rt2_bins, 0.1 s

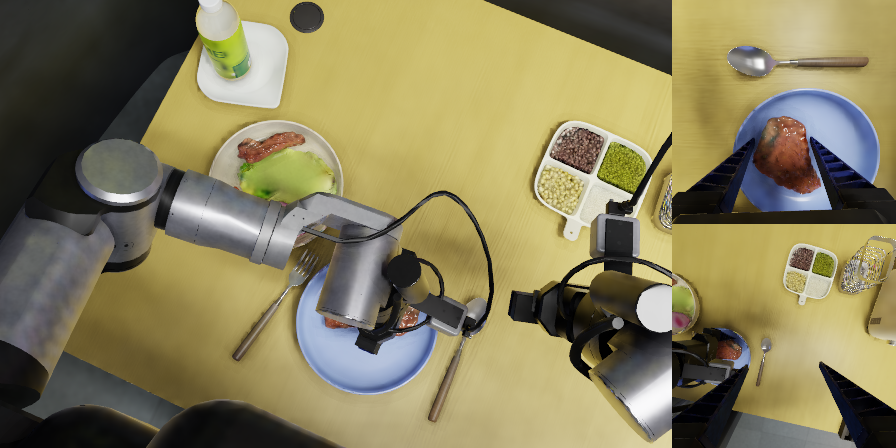R 359 -241 233, 29 8 -95, 26 -97 0, 102. L 294 -66 34, 0 -28 -96, -100 0 0, 82. Camera 183 -20 1008, 20 8 -98, 39 -92 0

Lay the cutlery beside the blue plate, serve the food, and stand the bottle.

0 128 128 128 128 128 128 0 128 128 128 128 128 128 49
